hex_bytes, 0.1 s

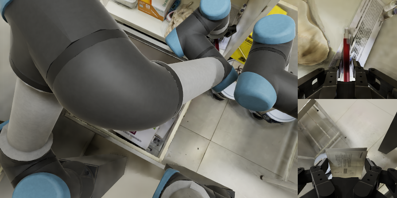R 367 631 144, 39 86 -33, -90 29 -32, 71. L 262 730 418, 32 93 19, 95 -32 -1, 22. Camera 758, 0 97 23, 100 0 0

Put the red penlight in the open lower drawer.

8008008008008008004B47FE80180F800800800BE5
